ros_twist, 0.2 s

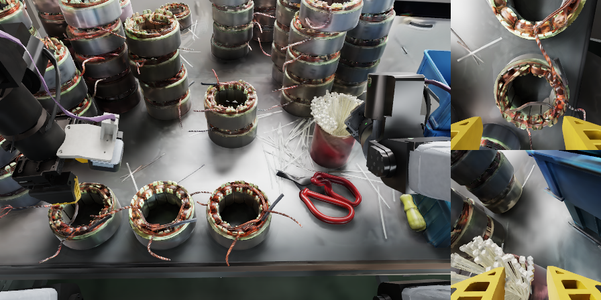R 343 -274 134, 82 -32 -48, -55 -68 -49, 27. L 210 236 154, 13 -11 -99, -99 -2 -13, 58. Camera -93 -2 539, 67 1 -74, -1 -100 -2

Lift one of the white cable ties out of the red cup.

right_twist: {linear: {x: 0.000, y: 0.000, z: 0.000}, angular: {x: 0.00, y: 0.00, z: 0.00}}
right_gripper: {position: 0.026}
left_twist: {linear: {x: 0.114, y: -0.204, z: 0.116}, angular: {x: -0.75, y: -0.17, z: 0.37}}
left_gripper: {position: 0.058}
